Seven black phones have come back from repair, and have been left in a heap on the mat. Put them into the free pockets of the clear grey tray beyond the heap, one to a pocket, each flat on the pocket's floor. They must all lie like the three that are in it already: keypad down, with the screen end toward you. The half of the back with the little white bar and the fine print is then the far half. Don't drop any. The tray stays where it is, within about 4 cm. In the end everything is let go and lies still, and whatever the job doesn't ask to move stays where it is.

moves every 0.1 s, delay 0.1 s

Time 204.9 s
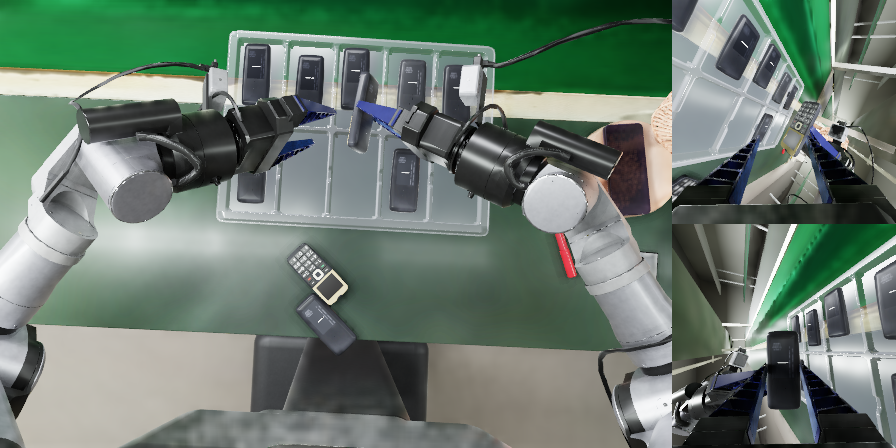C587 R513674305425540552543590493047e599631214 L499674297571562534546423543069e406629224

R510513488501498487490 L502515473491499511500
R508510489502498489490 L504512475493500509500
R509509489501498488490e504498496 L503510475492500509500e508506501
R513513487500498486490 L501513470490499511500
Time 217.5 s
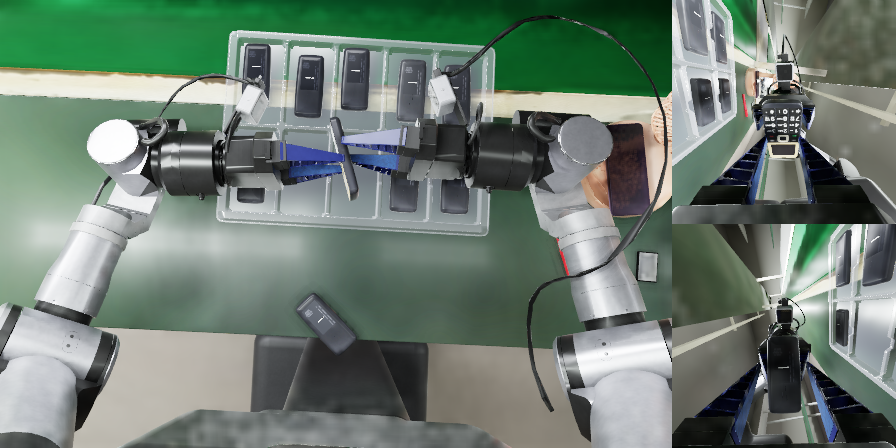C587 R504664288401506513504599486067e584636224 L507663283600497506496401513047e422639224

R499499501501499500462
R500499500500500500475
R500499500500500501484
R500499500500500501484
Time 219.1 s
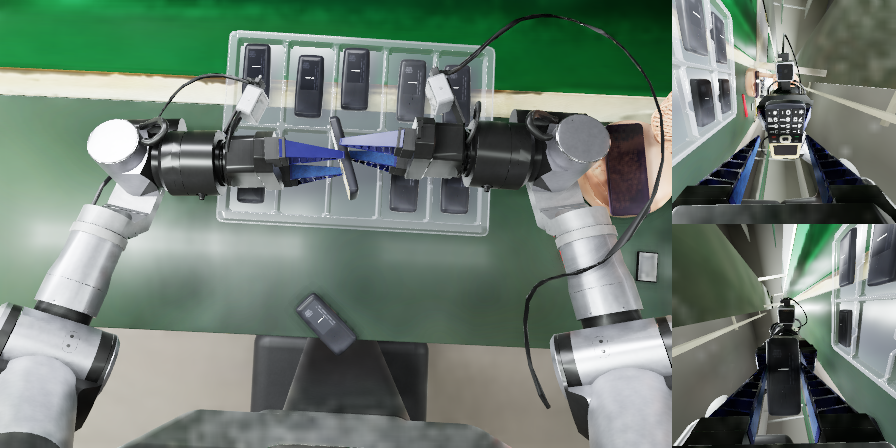C587 R503663289401504512502599487047e583636225 L507663283600497506496401513069e422639224

hold
hold
R499502499501501494490 L484500498
R498502497502501489490 L470500496
R496499495504500488490 L462501496
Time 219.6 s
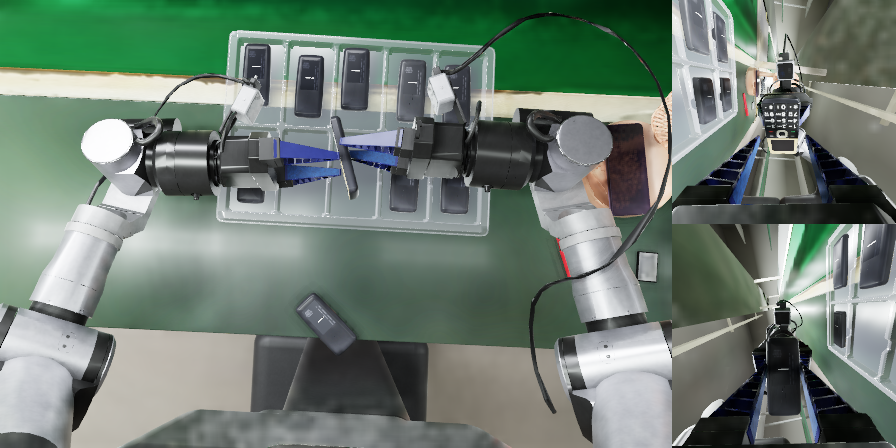C587 R504664289401510514509599487047e585636223 L503663283600498506497401513069e421639224

R496499496503500493490 L476502497
R496501496503501493490 L477499493
R497506496503502490490 L472494487
R496504495505501489490 L466494484
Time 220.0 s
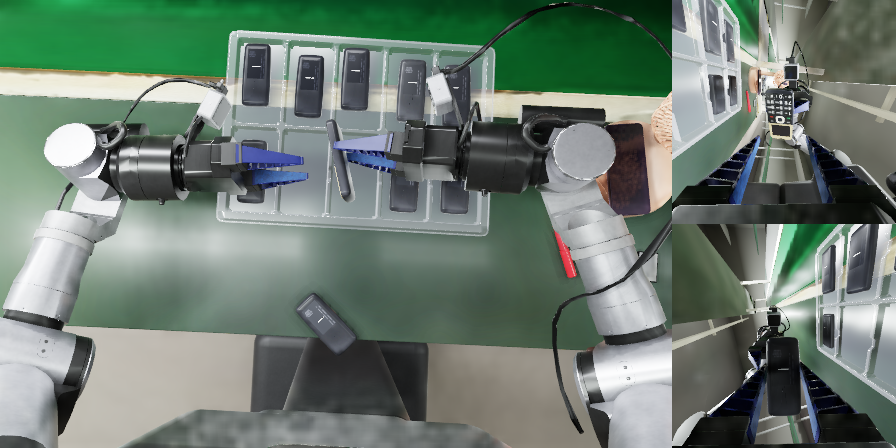C587 R503665288404523516522597490047e590635220 L492662281600498506497401513069e416637222

R497502495503500493490 L480496490
R496507496504501490490 L493499496
R496514497505502484490
R493516495507501483490
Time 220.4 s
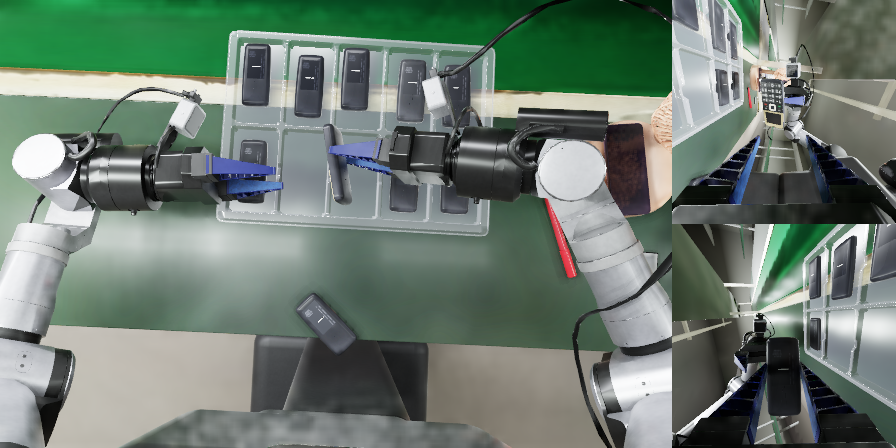C587 R502669287410538520538592494047e594633218 L485661278600498506497401514069e412636218

R493517496508501483490
R495519496507502482490
R497518497506501482490
R499518498506501483490
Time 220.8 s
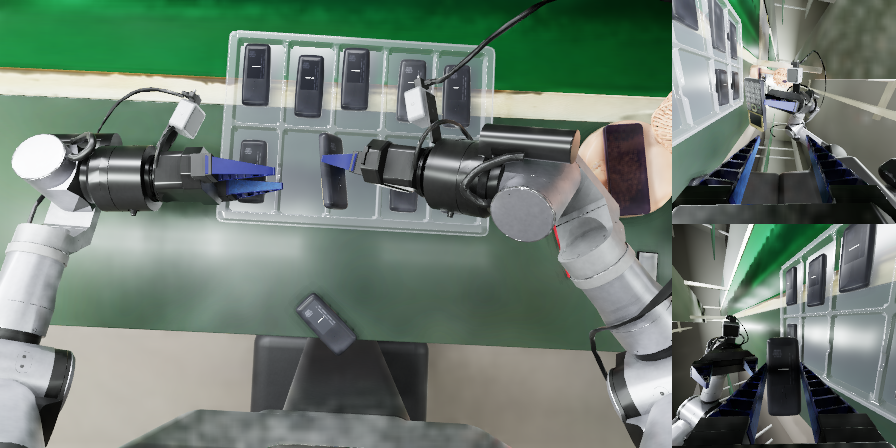C587 R501678287426561528563577500047e596631220 L485661278600498506497401514069e411636218

R501518499506501482490e489506504
R502518498505501482490
R503516500504502483490
R505516501503502482490
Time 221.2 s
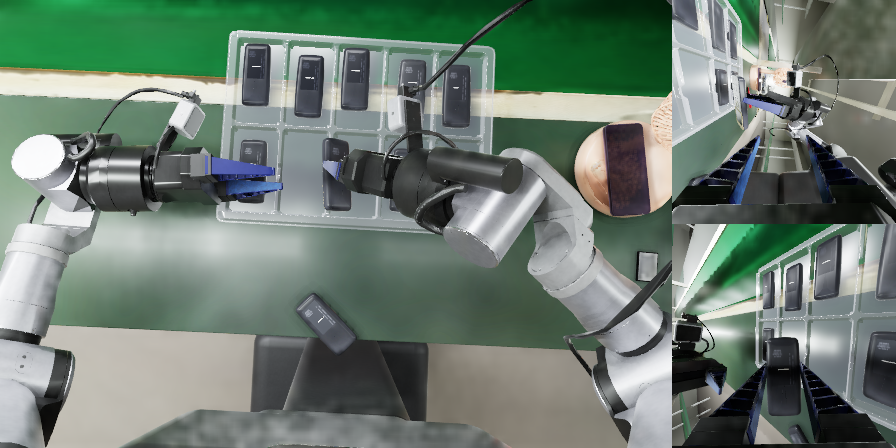C587 R503686287443575534580560501047e592633222 L485661278600498506497401514069e411636218

R505515502503502481490
R506513503502502481490
R507513503501502482490
R508513504501502481490
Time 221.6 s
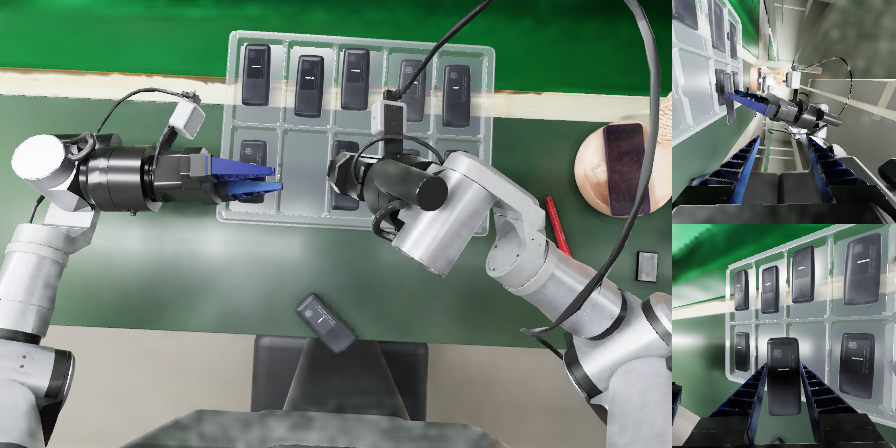C587 R507692288467586538593536499047e584634228 L485661278600498506497401514069e411636218

R508513504500503481490
R507511505500503481490
R508510506499503480490
R505514504499501487490
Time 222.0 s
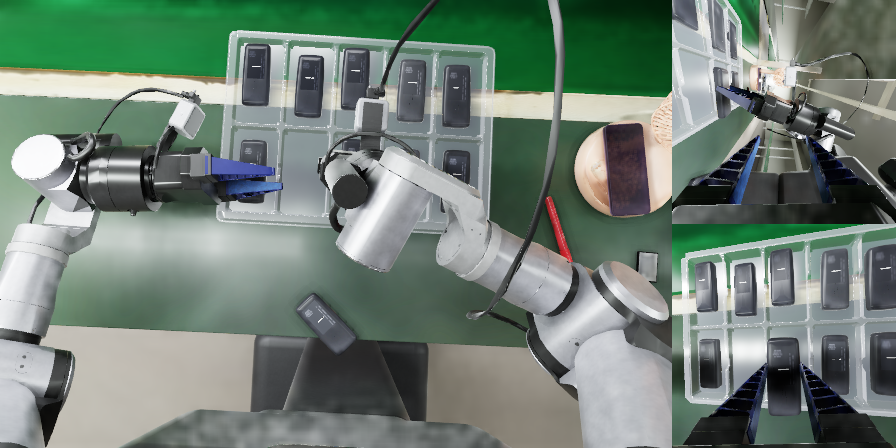C587 R511697290494592538599509494047e573634235 L485661278600498506497401514069e411636218

R503517503500500494490
R503517500500500497490
R500514499
R500512499
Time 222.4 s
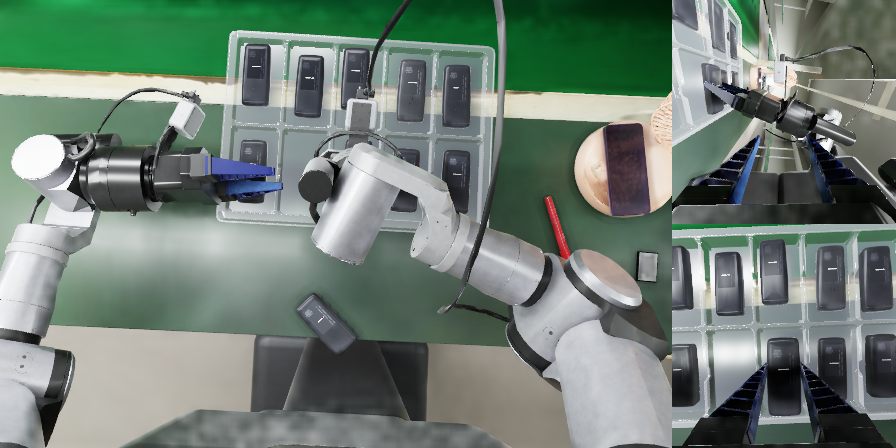C587 R512703291502592538600500494047e567633238 L485661278600498506497401514069e411636218

R500510499e500497505
R500508499e500496506
R501507502
R500507501
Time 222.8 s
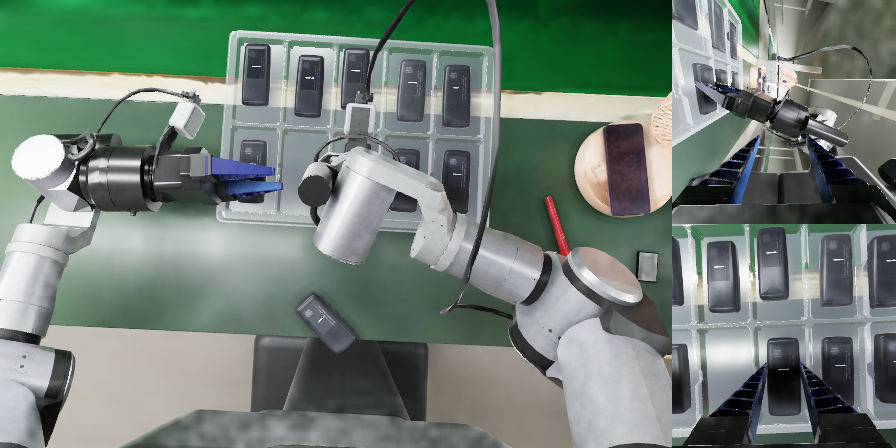C587 R512707290502593538600500493047e567633238 L485661278600498506497401514069e411636218

R500507500
R499505500
R500503499500500499514
R499501500500500499509
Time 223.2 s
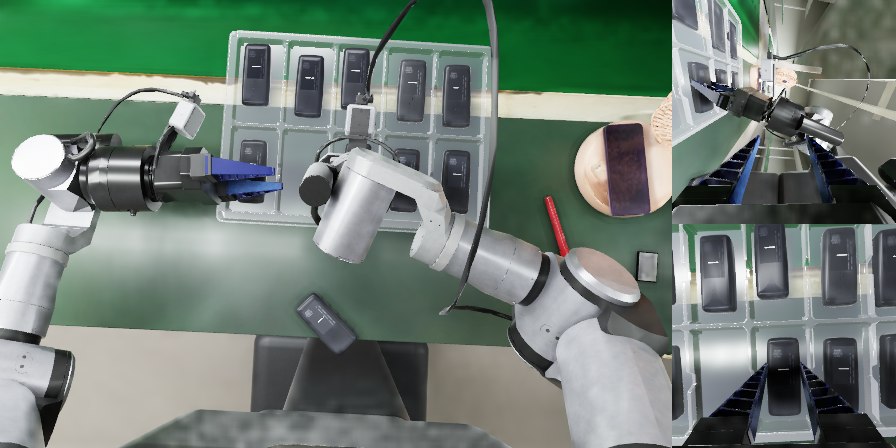C587 R512709291502593538600500493047e567633238 L485661278600498506497401514069e411636218

R500500500500500500506e501497504
Re502497504
hold
hold
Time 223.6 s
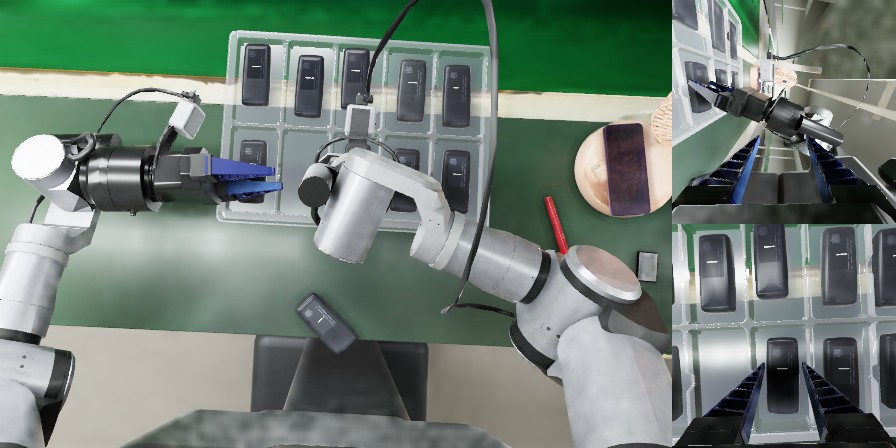C587 R512709291503593538600500493055e567633239 L485661278600498506497401514069e411635217

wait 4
R503486499 L510504497497499506500
R505471499 L519509493494498512500
R504471502 L518507491495499511500
R515479502499500500513 L517506490496500510500
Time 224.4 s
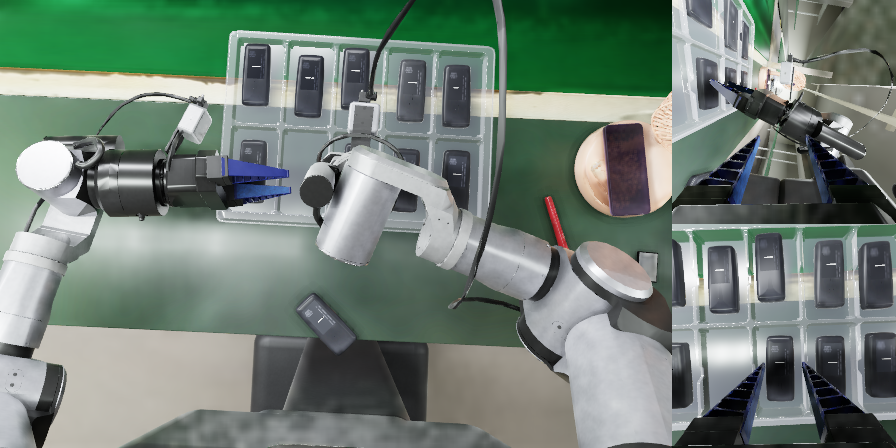C587 R513702290503593538600500494055e570631240 L489663276599508508507402519069e409635214

R528483500498500500513 L518508489495499512500
R531483501499501500507 L519507487495499511500
R530486499 L516508486495499511500
R532487500501500500500 L514511486495499512500
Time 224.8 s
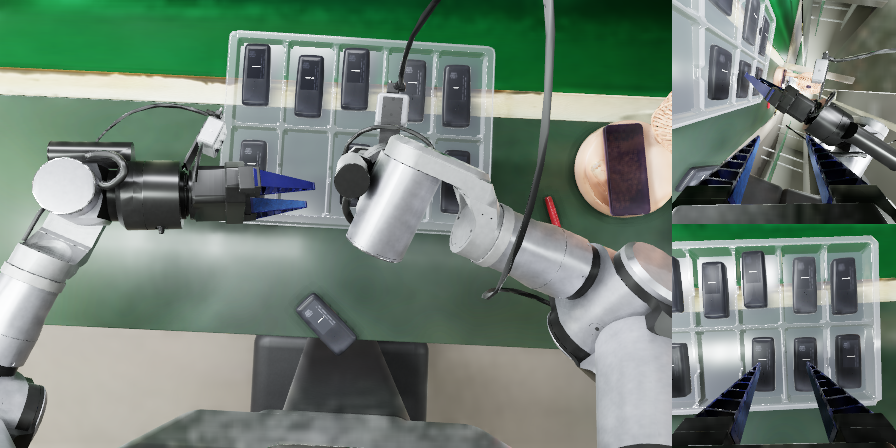C587 R523695290503593536600500493067e579628240 L496667272596525509522406526069e405632210

R534488500502500500500 L513510485495499512500
R533489499e533486493 L511512484495499511500
R533489499e532484493 L508515482495499512500
R533488500 L507516483495498512500
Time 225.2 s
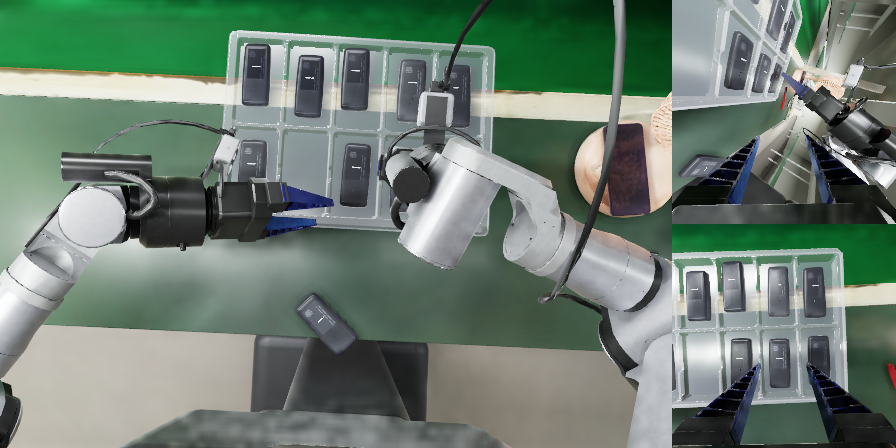C587 R537690290503593537600500494067e591624237 L500673266590543509538414534069e400629210

R518493500 L505518480495498513500
R505498500 L503523476493497515500
L502515483496499509500
L502512482496499509500e502503498
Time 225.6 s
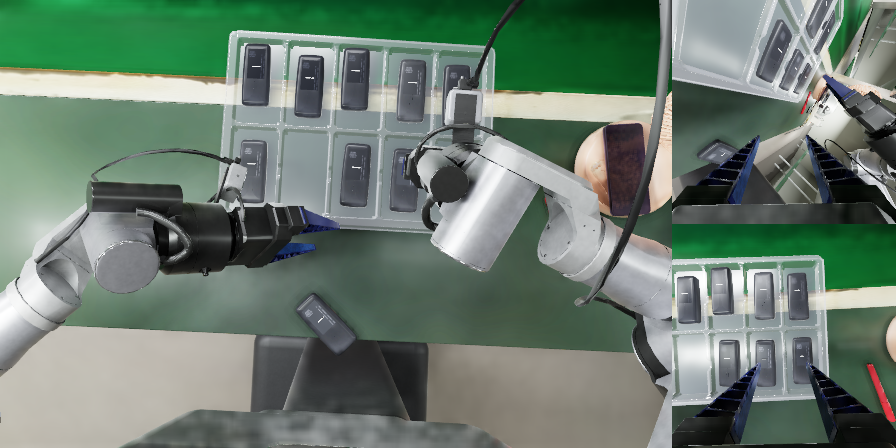C587 R544688290503593538600500493067e597621235 L500681258579560508552426543069e398626210

L497520479493496515500e505506497
Re502495504 L500518472491496516500
Re503494504 L499515473491496516500
L500511476491496516500
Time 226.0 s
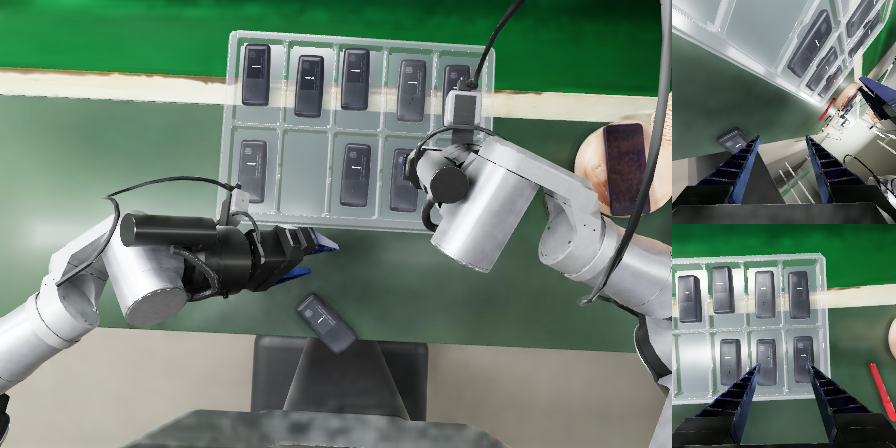C587 R543688289502593538600500493067e597620235 L498689249564577505564444553069e400628210

L501508477492497516500
L502505478492497516500
L502503478491496516500
L502501479491496516500
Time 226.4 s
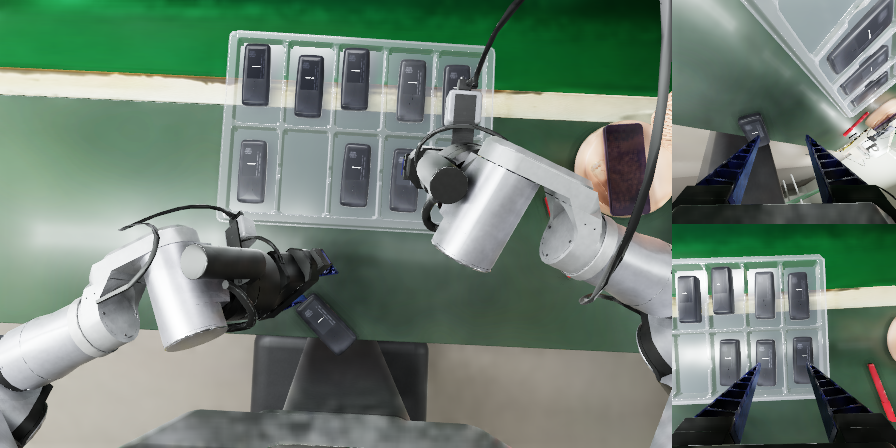C587 R543688289503593538600500494067e597620236 L497693239543590497571468563069e408634214

L502501481492497515500
L502500489496499509500
L500503492497499506500
Re502494504 L498505491497498506500
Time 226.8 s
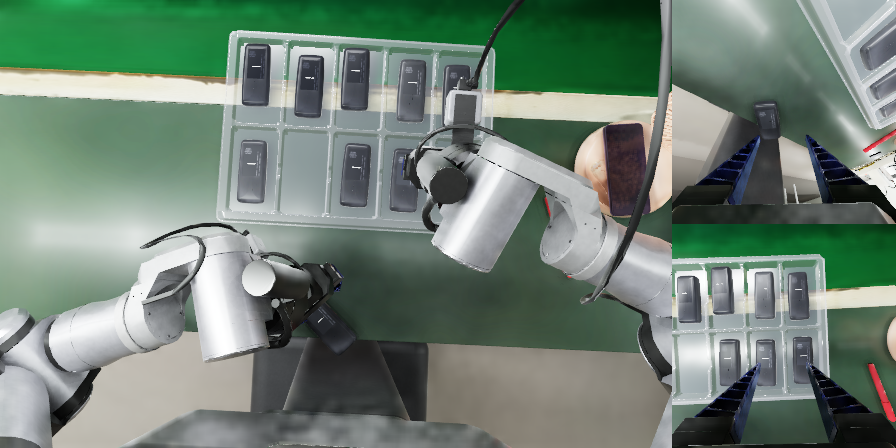C587 R543688289503593538600500493067e598620236 L497693233526596490572487568069e417638220

Re502494504 L499504491498499505500e502496516
L499503493498500504500e499493519
L497503495499500504500
L498504494499499504500
